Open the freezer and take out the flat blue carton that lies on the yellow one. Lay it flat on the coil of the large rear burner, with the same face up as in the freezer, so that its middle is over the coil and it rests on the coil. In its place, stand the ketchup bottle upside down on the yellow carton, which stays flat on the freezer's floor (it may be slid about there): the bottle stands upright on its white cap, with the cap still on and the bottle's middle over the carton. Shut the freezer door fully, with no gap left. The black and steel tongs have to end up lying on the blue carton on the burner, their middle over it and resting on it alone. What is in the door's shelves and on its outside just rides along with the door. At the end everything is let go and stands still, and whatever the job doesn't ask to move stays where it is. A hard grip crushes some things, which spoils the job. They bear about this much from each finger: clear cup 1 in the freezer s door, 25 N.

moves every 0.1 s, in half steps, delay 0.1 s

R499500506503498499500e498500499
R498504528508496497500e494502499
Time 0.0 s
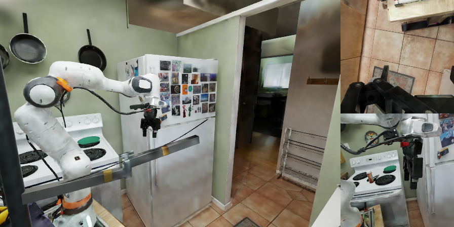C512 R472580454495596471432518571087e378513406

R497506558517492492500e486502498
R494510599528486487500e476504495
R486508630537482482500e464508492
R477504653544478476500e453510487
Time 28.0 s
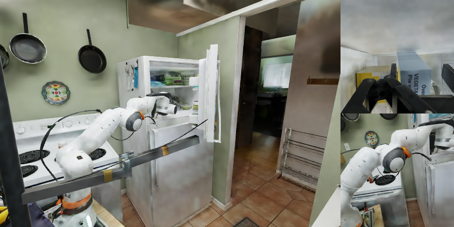C512 R438558617417496556505400500068e434557476

hold
R505500518499504497500
R509502533498508495500
R511502547497512492500
R511502556496514489500
R512504559496514489500
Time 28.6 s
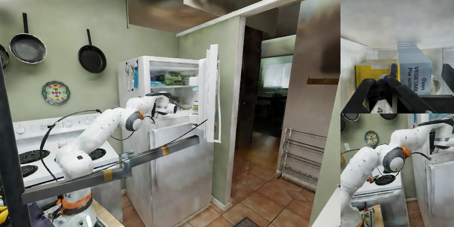C512 R440557621420498560503400500068e433557477

R515508558495512491500
R511512543495508496500
R509512528495502497500
R508514517
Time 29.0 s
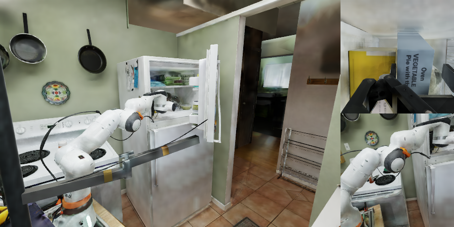C512 R441557627424501565498400500068e431560480

R507512512
R504510511496498500460
R500510509496498500460e500532513
R497506507497498501460e501526512
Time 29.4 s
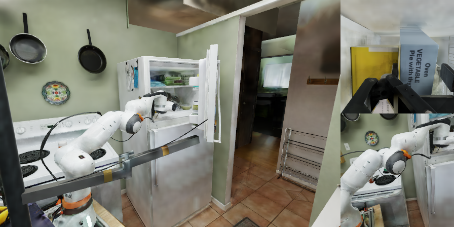C512 R442558628425502566498400501060e432563481

R501492503501500498460
R502496501502500496460
R502494501502500496460
R513482491502500496460
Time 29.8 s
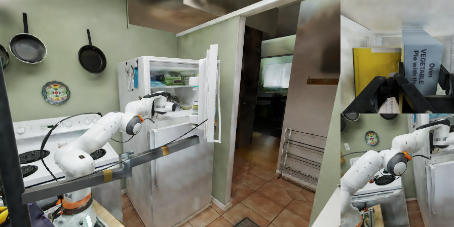C512 R441559629424502565499400502048e432565482

R526468481
R549458470502508496490
R572450459500516496490e511426452
R606442443500528496490
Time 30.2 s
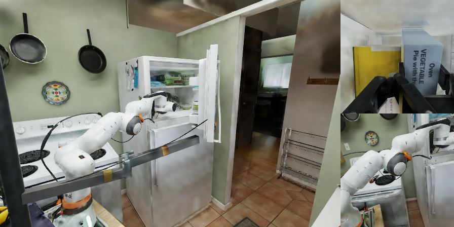C512 R443559628425503566499400503048e432564481

R624434432498540495490
R622428429499542493490
R606426428502542492490
R578432437503534493490
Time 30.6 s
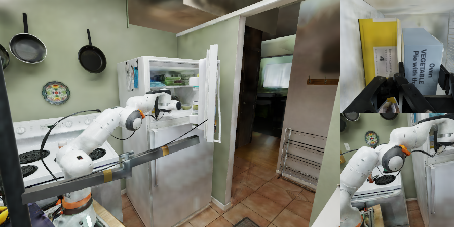C512 R461556623436507577499400507048e434555474

R559440448505530494490
R536450461507522494490
R520456472510516493490
R507458477510510493490
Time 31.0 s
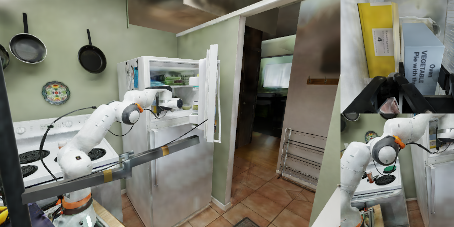C512 R470553618446509584499401510048e433545468

R498456481511506494490
R497452483511504494490
R497450483511504494490
R497454483509504495490
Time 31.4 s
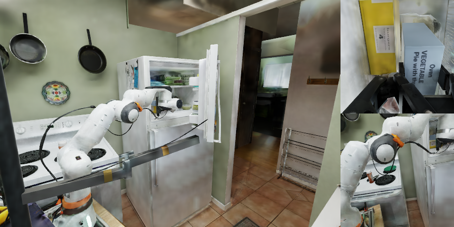C512 R471553617448509585498400509048e432543467

R496464485506502496490
R495478491
R495494496
R497504501
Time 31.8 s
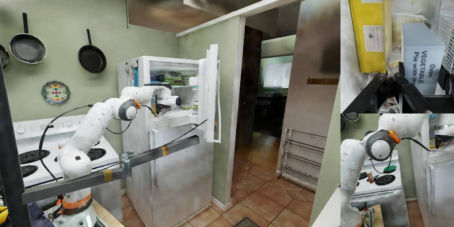C512 R471547615449507586496400506048e431540465

R500506504
R502504505
R504498506
R504498506
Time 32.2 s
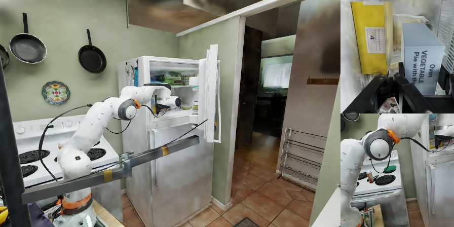C512 R470548614449508586496400507048e430539464

R505498504
R504498506
R504498506
R504498506
R504498506
R503498504
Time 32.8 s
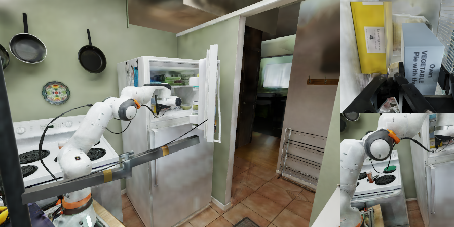C512 R471548615449507586496400506048e431539464

hold
hold
hold
hold
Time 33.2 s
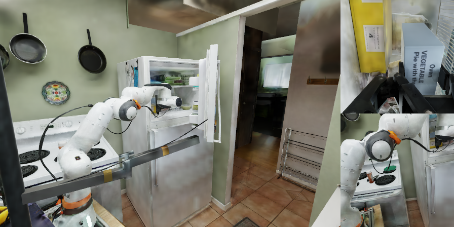C512 R471547615449507586496400506048e431540464

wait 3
R518496466494508499490
R538490434490516498490
R566480383482528496490
R583474340477536493490
R587470309472542494490
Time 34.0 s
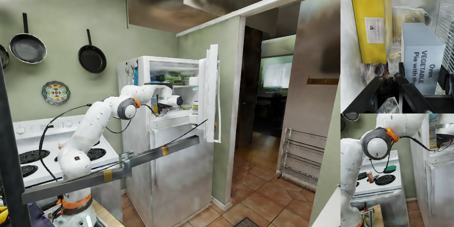C512 R478545609455509589495400508048e430536460

R583472294469546495490
R567482286469544495490
R553490282469542495490
R532496276473538496490
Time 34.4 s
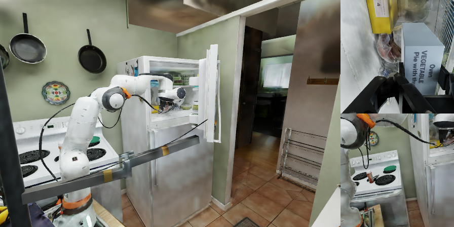C512 R494538585474520594494402519048e421523446

R517498274477536498490
R493500269482530500490
R476502268487526500490
R448504271490520502490
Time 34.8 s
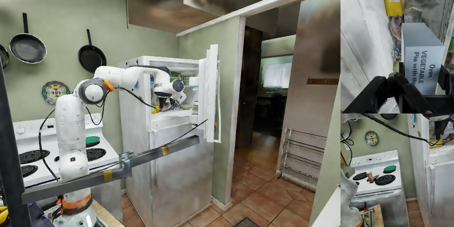C512 R501534556490529595495404529048e406514432

R428506272494514504490
R408506276498508504490
R397508280
R374512293501494503490
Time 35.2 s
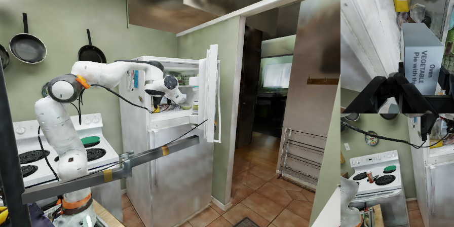C512 R497532527497531595498405531048e389511418

R355516309501486503490
R324524347500470500490
R302532381499458497490
R285540435497444496490
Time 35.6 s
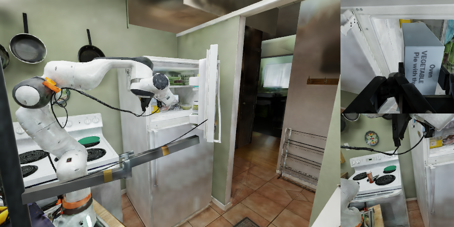C512 R479531502489532594496405532048e372514408

R281546473497436496490
R283550507495432496490
R287552526495428496490
R289554532495428496490
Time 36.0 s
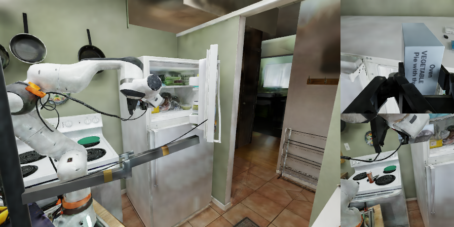C512 R450536498462535585485406532048e364517402

R290554530496428494490
R292556520496430494490
R294556512499432493490
R295558504500432491490
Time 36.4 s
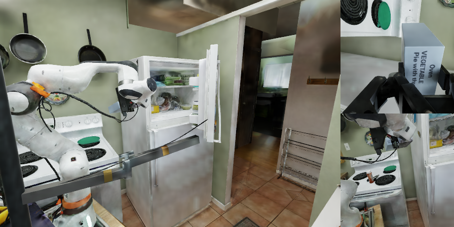C512 R420542506435540565472408528048e364517399

R297558496500434491490
R297560489500436491490
R300560484500436491490
R304560481502438490490
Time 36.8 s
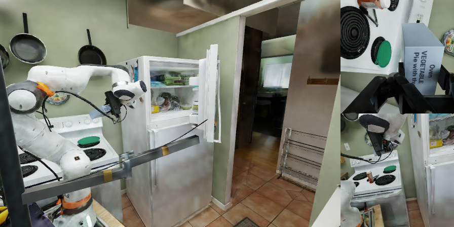C512 R390550510420545540459411518048e364518397

R304558479502438492490
R308556481503440493490
R311554485503440495490
R315556491503440495490
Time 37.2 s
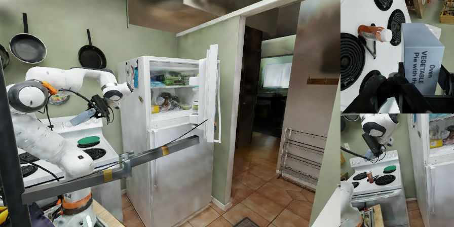C512 R360558508415551512449414504048e365518396

R319554500503440495490
R321554509502442496490
R324552517499444497490
R326556527498448499490
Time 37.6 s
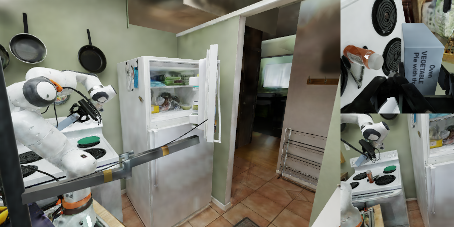C512 R331567507419557486445418488048e368516400

R328560532497450501490
R331564540496454505490
R336570545496456505490
R341578552495460506490
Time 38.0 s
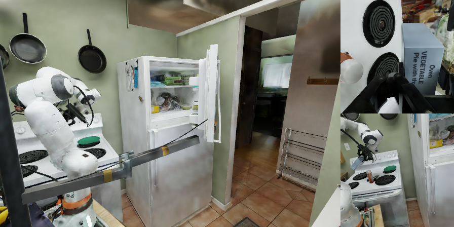C512 R303577509426559468446419475048e373513417

R342582559492462507490
R341586567489468508490
R338590572486474511490
R334596577484478510490
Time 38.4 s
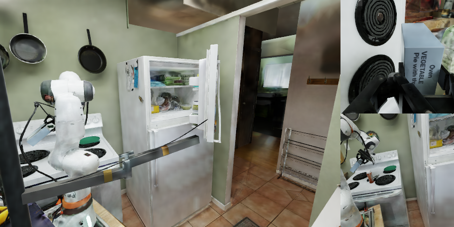C512 R280589515433560456452420464048e381517444

R331602578484480510490
R335606575485480508490
R337610574486482507490
R368616566489486504490
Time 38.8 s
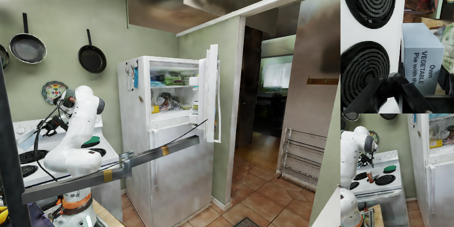C512 R257602524435554447460416463048e379535474

R396620557491490500490
R436610543493492497490
R466594530495494496490
R486558516498494495490
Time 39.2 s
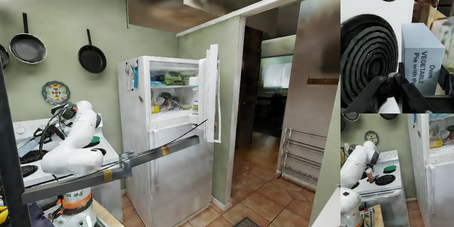C512 R241619533435551443464414465048e366557488

R498530504498494495490
R503512493500492496514
R506510487501492494505
R506524483501490494506
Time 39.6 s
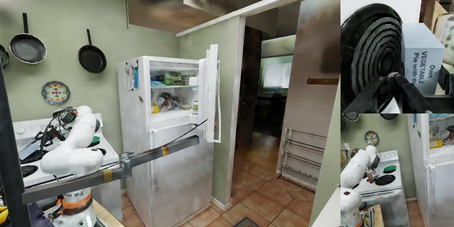C512 R239625536434549443464413466051e363564490

R505542480502490492500
R506560478502490492507
R506570478502492492506
R505574480503492495511
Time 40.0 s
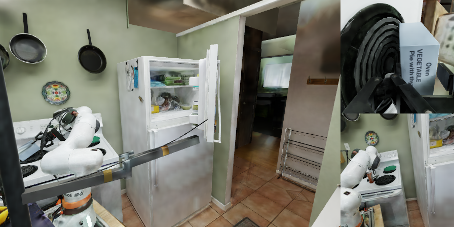C512 R239627536434549443464413467058e363566490

R504574482504492495506
R500558485504492495500
R500542487506492496500
R497528488507492494500
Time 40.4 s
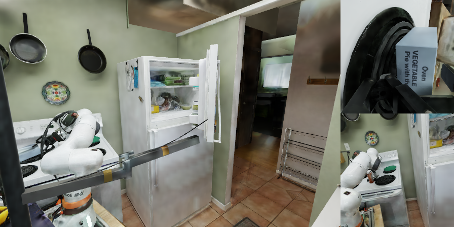C512 R240634536435548441464412468066e363569491

R500520487507492494500
R500518487507492494500
R500520485507492494500
R502518486506494496500
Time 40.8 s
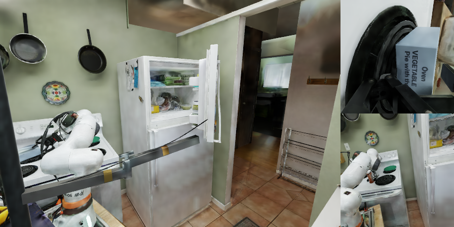C512 R239635536436549441463413467066e362570491

R503512488504496497500
R505504494
R508504497
R510504498
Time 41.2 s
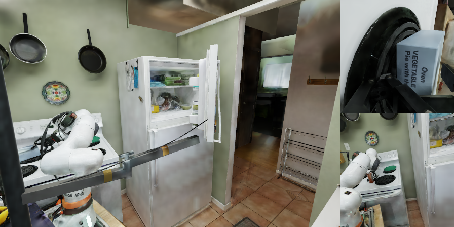C512 R239637534437551441463414465066e361570491

R508504497
R508502497
R508502497
R508502497
R506502496
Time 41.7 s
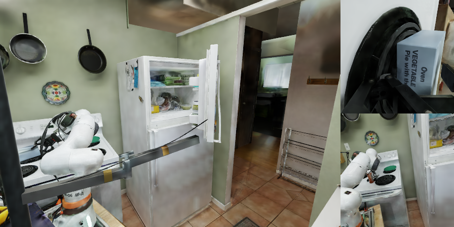C512 R239637535437551441463414464066e361570491

R506502496
R504502495
R504502497
R503502499
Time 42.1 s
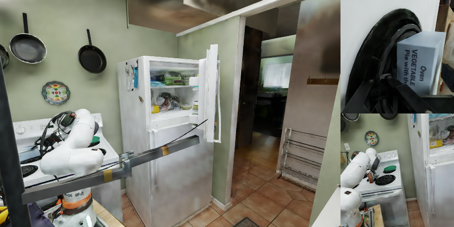C512 R239637534438552441463414464066e361569491

hold
hold
hold
hold
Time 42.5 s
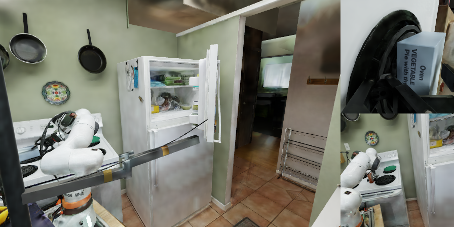C512 R240637534438551441463414465066e361569491

hold
R518502517
R537500535
R559494549497502496500
R571488560494504493500
R587472556482516483508
R591452547469526472508
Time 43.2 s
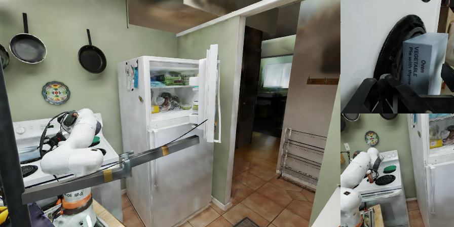C512 R249638540438551441460414467067e365568492

R598434535457534464505
R606426523450540461500
R612428515447542462500
R616432512445544461500
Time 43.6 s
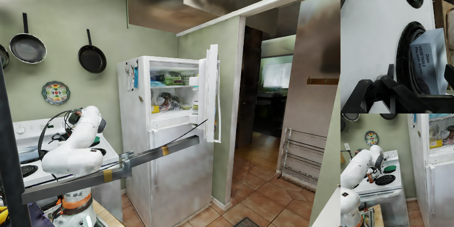C512 R265632547436550441444418491074e373564492

R616436506443544462500
R614438502443542462500
R607446493443542462500
R601454483440540463500
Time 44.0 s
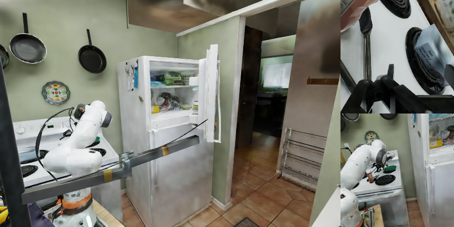C512 R286626551432546443432431525074e384555490

R591470465439540465500
R585482451438538467500
R578496433436538468508
R573506419435536470508
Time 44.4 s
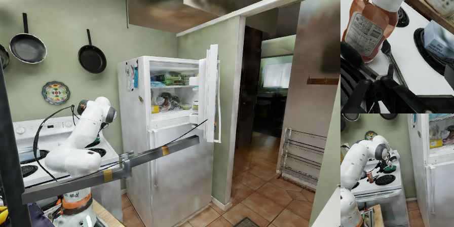C512 R303625548428541444431454556075e392547485

R567512414437536470509
R561514412438534471500
R546506424447528475500
R531500439457522480500
